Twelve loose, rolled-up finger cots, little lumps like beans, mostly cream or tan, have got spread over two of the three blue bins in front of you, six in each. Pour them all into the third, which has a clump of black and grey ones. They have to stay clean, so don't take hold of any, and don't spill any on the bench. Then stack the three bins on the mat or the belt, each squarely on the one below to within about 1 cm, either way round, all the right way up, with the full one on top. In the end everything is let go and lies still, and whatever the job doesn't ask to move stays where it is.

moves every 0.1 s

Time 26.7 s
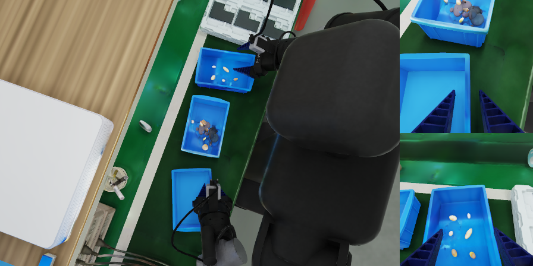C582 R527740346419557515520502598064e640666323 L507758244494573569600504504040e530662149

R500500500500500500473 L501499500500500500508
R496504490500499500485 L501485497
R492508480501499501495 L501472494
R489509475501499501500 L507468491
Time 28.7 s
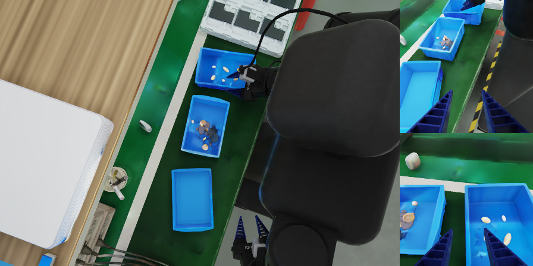C582 R519747327417554513516500599043e635675308 L534723222492553584600505507044e524621149

L505496495503500500500
L504496496
L502497497502500500500
L503497497
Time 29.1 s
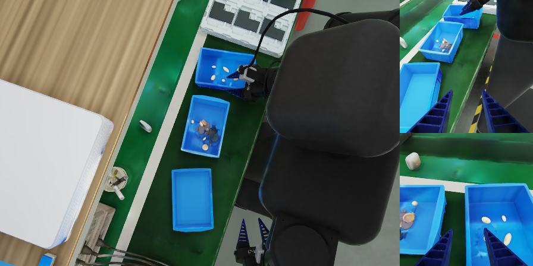C582 R519747327417554513516500599043e635674308 L535721220492550586600505507044e524621149

L502497497502501500500
L504497497
L502499497
L502500499e504500499
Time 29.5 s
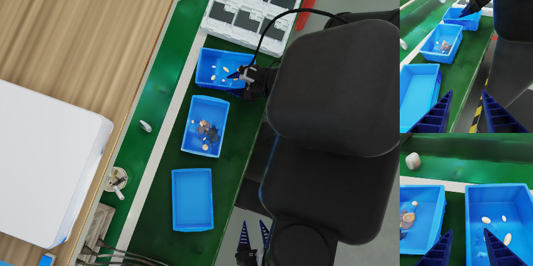C582 R519747327417554513516500599043e635674308 L536720220492548587600505506044e523621149

Le505500499
hold
hold
hold
R498509500500499500500
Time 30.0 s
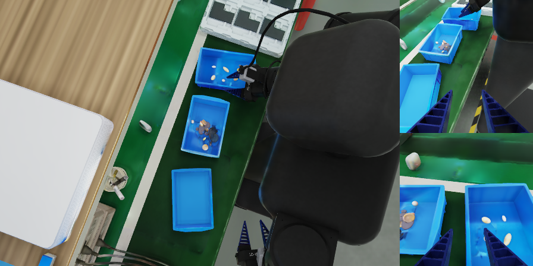C582 R519748327417554513516500599043e635675308 L536720219492549587600505506044e524621149

R496517500
R496524501
R495525501
R496519501500501500481
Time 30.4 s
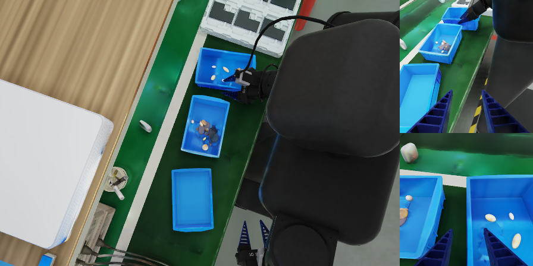C582 R517756327417554512515500599039e631680310 L536720219492549587600505506044e524621149

R497512502500501500481
R499506502500500500465
R500502502500500500473
R501501502500501500488
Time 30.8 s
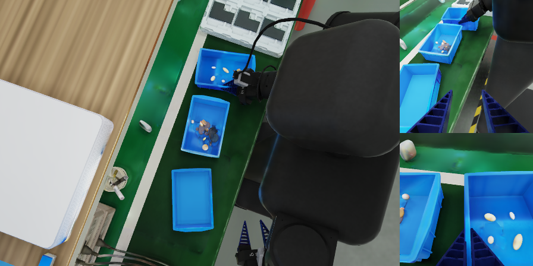C582 R516758327417554512515500599007e630682310 L536720220492549587600505506044e524621149

R501501501500501500493
R501501501500500499493
R501502501500500499493
R499489500498499500493
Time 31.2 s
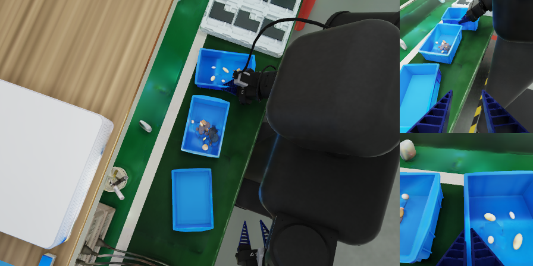C582 R516758327417555512515501599007e630681312 L536720220492549587600505506044e524621149

R496477499497498499493
R486463494492494499493
R477454489487491500493
R472455487487490501493
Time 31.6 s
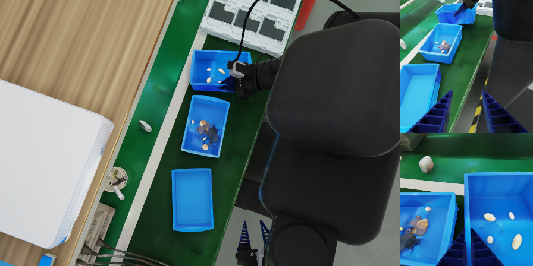C582 R512745323419558496506516599007e630680327 L536720220492549587600505506044e524621149

R474461484486490500493
R477466482486490500493e475502558
R478468481486490501493e473500552
R484472476485491501493
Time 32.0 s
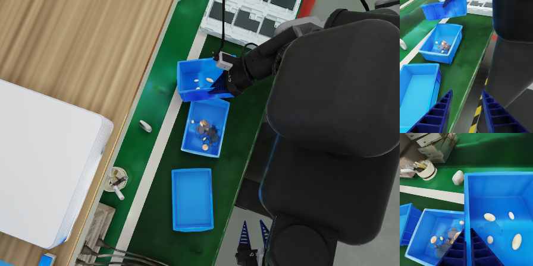C582 R503732315422555471494539592007e622681348 L536720220492549587600505506044e524621149

R488474474485493501493
R494484484491496501493
R497494496
R500500499
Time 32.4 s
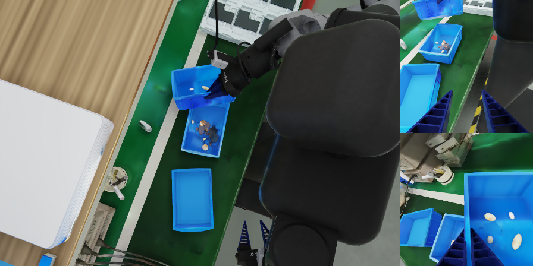C582 R501727310423551462490548587007e617681354 L536720220492549587600505506044e524621149

hold
R500499498
R500498498
R500498499
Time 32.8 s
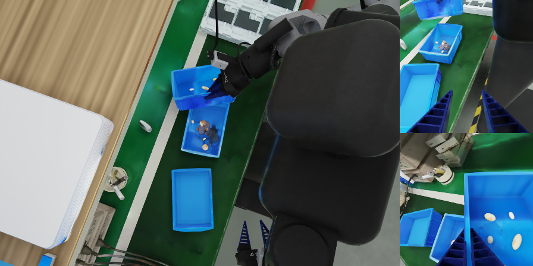C582 R501727310423551462489548587007e617681355 L536720220492549587600505506044e524621149

hold
hold
hold
hold
hold
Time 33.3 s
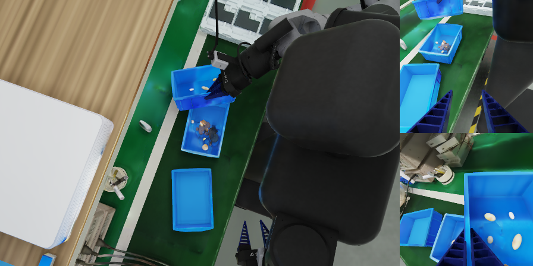C582 R501727310423551462489548587007e617680355 L536720220492549587600505506044e524621149

hold
hold
hold
hold
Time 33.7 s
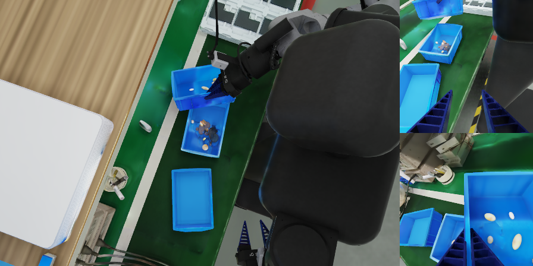C582 R501727309423551462489548587007e617680355 L536720220492549587600505506044e524621149

hold
hold
R495495495495499501493
R491490489489497501493
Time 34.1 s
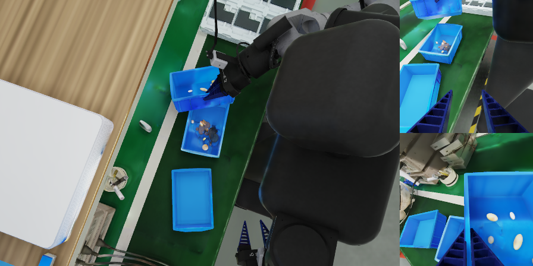C582 R500724308423547458487554583007e615680357 L536720220492549587600505506044e524621149

R489489486486496500493
R487489485484495499493
R488490483484494497493
R489493484484493496493
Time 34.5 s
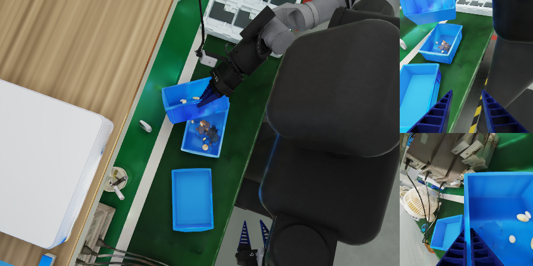C582 R495719300428536441482573566007e605679366 L536720220492549587600505506044e524621149

R491494483484493495493
R492498485485494494493
R496498483484493494493
R499499485485492493493
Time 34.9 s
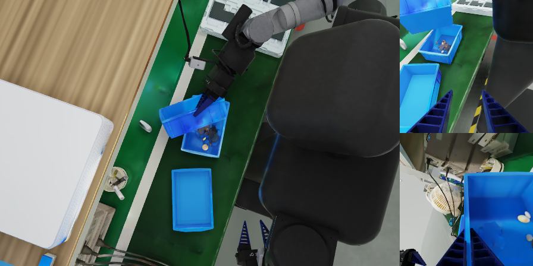C582 R493716292438526426483588545007e596683367 L536720220492549587600505506044e524621149

R500499490485493493493
R502499492485493493493
R504501494485493492493
R505500496485493492493
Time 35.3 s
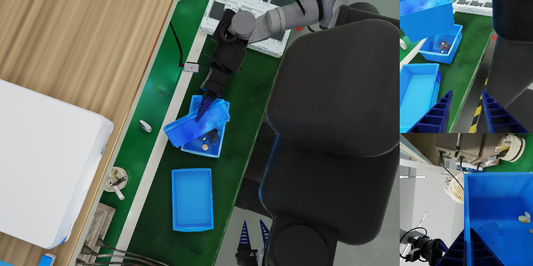C582 R495715289450514415489597522007e590689363 L536720220492549587600505506044e524621149

R505501499485493491493
R505502501486493490493
R505502502486493489493
R505502502486493489493
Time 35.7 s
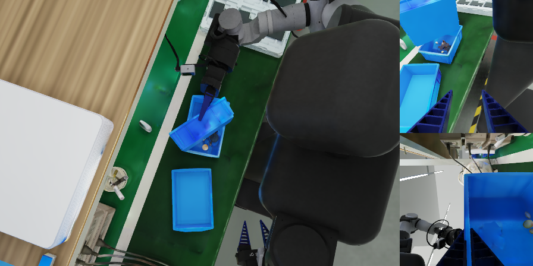C582 R497715289461502408502600501007e583693360 L536720220492549587600505506044e524621149

R504504503486494488493
R503504503486494487493
R502505503487494487493
R501505504488494487493
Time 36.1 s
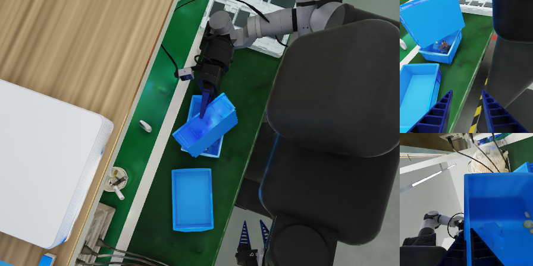C582 R499716291468490406520596483007e574695357 L536720220492549587600505506044e524621149

R499505504489494485493
R497505503490495484493
R496506502490496484493
R495507502490497484493
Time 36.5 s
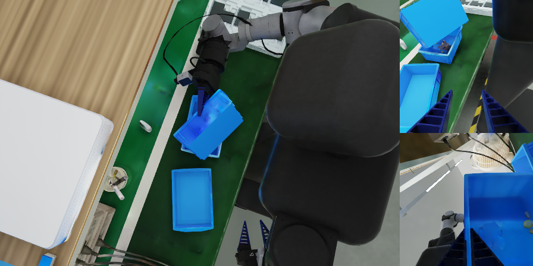C582 R497718293471482406543586471007e566696354 L536720220492549587600505506044e524621149

R492506502491498483493
R489505502493499483493
R494503500496499490493
R495500499497500494493
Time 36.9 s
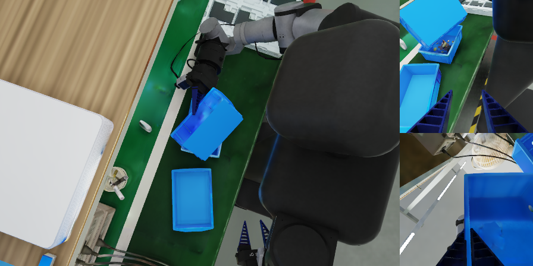C582 R493720294469480407558574465007e561697352 L536720220492549587600505506044e524621149

R494499499497501494493
R493499499497501495493
R495499499497501495493
R495499500498501495493
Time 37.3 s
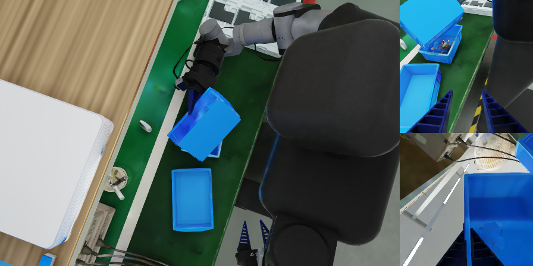C582 R490719294466480408563568462007e561697351 L536720220492549587600505506044e524621149

R495499500498501496493
R495499501498501496493
R497500500498500497493
hold
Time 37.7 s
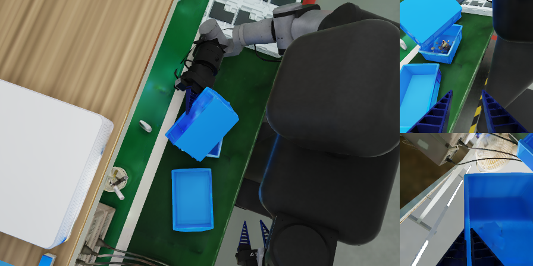C582 R489719294464480409565564460007e561697351 L536720220492549587600505506044e524621149

hold
hold
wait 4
R500498494503499504493
R500495487506498509493
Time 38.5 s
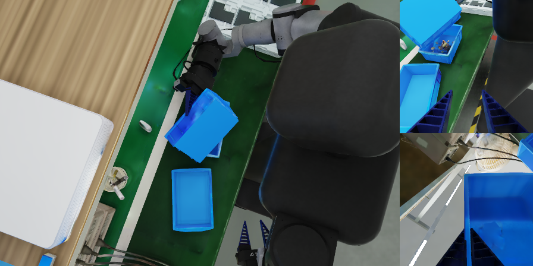C582 R488718292466480408563568462007e560697351 L536720220492549587600505506044e524621149

R500493482509497513493
R501492480510497515493
R501491479510496516493
R502493478510496516493
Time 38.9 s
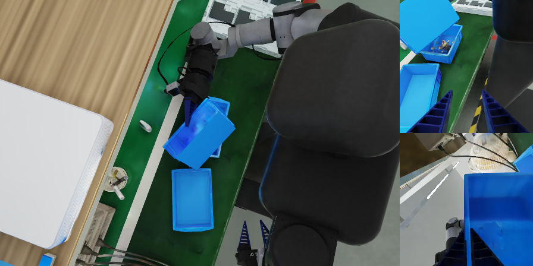C582 R489715283473487404548584475007e560696352 L536720220492549587600505506044e524621149

R502493478510496516493
R503493478510496516493
R502494479510496517493
R503495479510496517493
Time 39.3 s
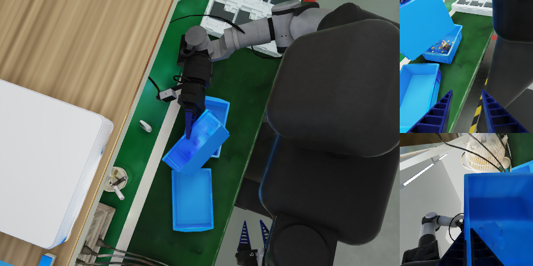C582 R489713274481496402527596491007e559696352 L536720220492549587600505506044e524621149

R503495479510496516493
R504496479510496516493
R504497479509496516493
R504497479509495516493
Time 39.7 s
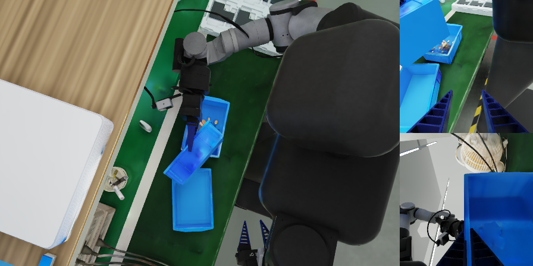C582 R491712265486506401504600506007e558695352 L536720220492549587600505506044e524621149

R504498479509495517493
R504497479509495517493
R505499479509495516493
R505499480508494517493
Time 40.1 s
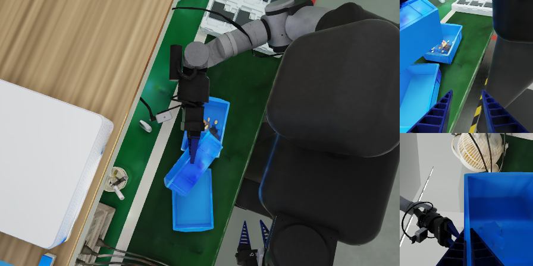C582 R492712257491517402479596518007e555694352 L536720220492549587600505506044e524621149

R505501480508494517493
R504501481508494517493
R505502481507494517493
R505503482507494516493
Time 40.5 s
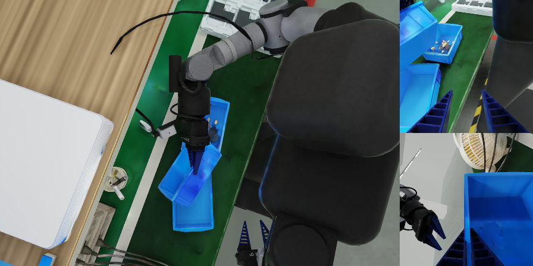C582 R494714249494526404455586526007e551694351 L536720220492549587600505506044e524621149

R506504483507493516493
R505504483507493517493
R505506484507493517493
R505507484507492517493
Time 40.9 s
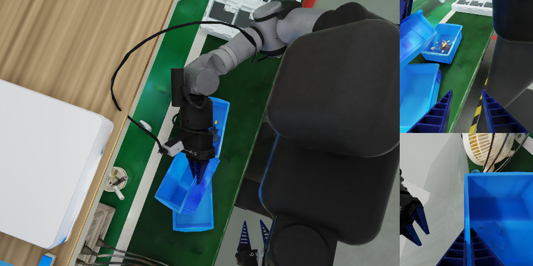C582 R497717243496535407434569529007e548693349 L536720220492549587600505506044e524621149

R504508485506492516493
R504508486506492516493
R504510487506492516493
R504510487505491517493e496502491
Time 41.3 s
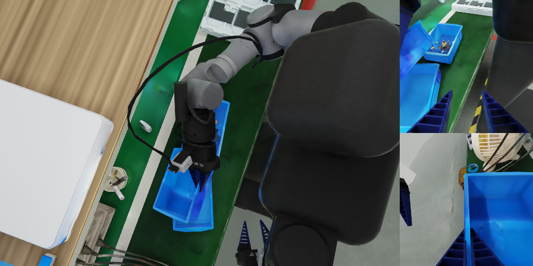C582 R498721237498543410416548525007e544693346 L536720220492549587600505506044e524621149

R504512488505491517493
R504513488504491516493
R504515489504491516493
R503517491504491515493
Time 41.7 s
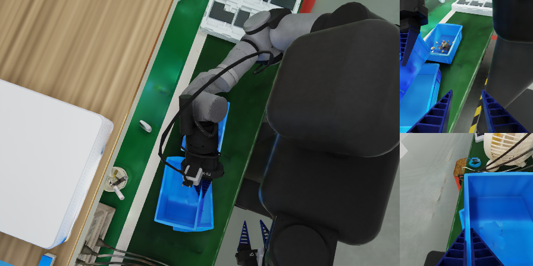C582 R500727233499548413404525515007e543693342 L536720220492549587600505506044e524621149

R502516492504491514493
R501514494503493513493
R501511495502494510493
R501510496502495507493
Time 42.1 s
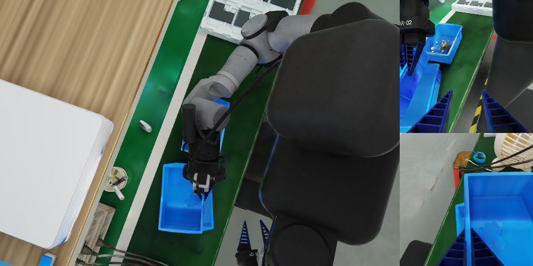C582 R501733230500552415401509505007e542694341 L536720220492549587600505506044e524621149

R500508497501496506493
R499507498501497506493
R499506498501498505493e495496503
R500505498500497505493e494495503
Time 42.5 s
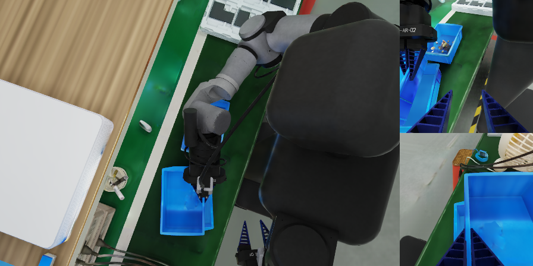C582 R501735229500553415400501500007e541693340 L536720220492549587600505506044e524621149

R500507500501497505493
R499507500501498504493
R499503500
hold
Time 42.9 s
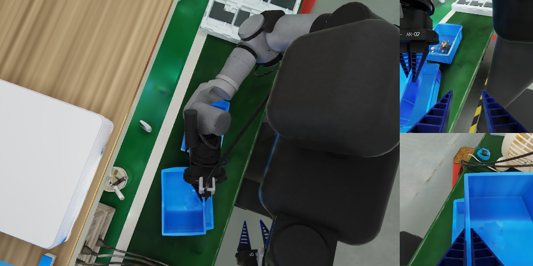C582 R501737229501554416400498498007e540693340 L536720220492549587600505506044e524621149

hold
hold
R507501498
R513503497
R515505498
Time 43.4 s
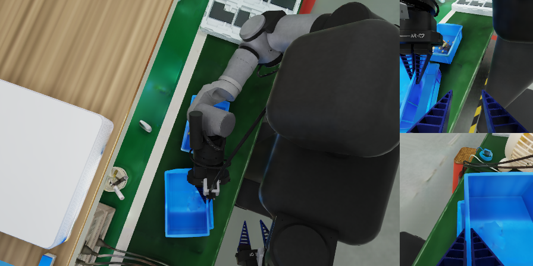C582 R505738228500553415400497497007e542693341 L536720220492549587600505506044e524621149

R512504499
R507502500
R503504501499499500493e498497504
R501507501e497497504
